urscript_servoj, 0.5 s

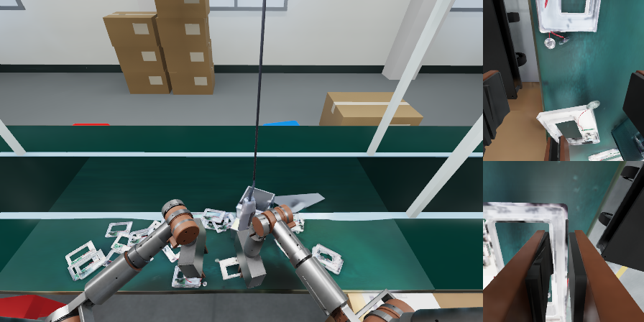R joints -71 110 78 -71 -6 89 101, 490 -7 72, 1 15 -99, -95 -31 -5, 10. L joints -103 -101 130 -96 -6 105 -146, 499 128 120, 0 -14 -99, 100 1 0, 71. Torso joints 581. Base. Camera 153 1 865, 75 0 -66, 0 -100 0
servoj([-1.2401, 1.9206, 1.3658, -1.2354, -0.1036, 1.5464, 1.7693]) # right
rq_move(221) # right
servoj([-1.7970, -1.7640, 2.2696, -1.6764, -0.1020, 1.8351, -2.5475]) # left
rq_move(3) # left
set_torso([0.581])
set_base([0.000, 0.000, 0.0000])

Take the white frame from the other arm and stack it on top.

servoj([-1.1130, 1.9468, 1.2478, -0.9990, 0.0107, 1.4237, 2.1537]) # right
rq_move(235) # right
rq_move(0) # left
set_base([0.000, 0.000, 0.0006])
